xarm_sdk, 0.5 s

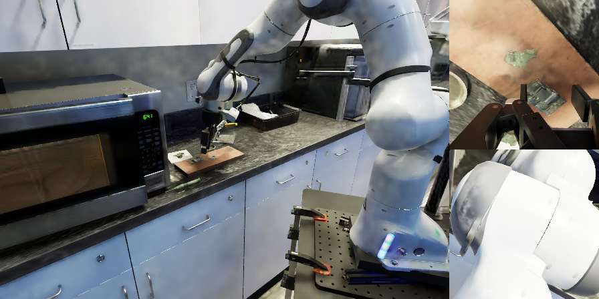R 583 -282 68, 16 12 -98, -14 98 10, 52. Camera 232 610 496, 26 -87 -41, -96 -28 -1
arm.set_servo_cartesian([582.5, -281.6, 68.5, 174.2, 10.3, -172.7])
arm.set_gripper_position(505)

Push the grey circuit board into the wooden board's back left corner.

arm.set_servo_cartesian([595.7, -270.2, 42.0, 171.1, 11.7, -171.3])
arm.set_gripper_position(498)
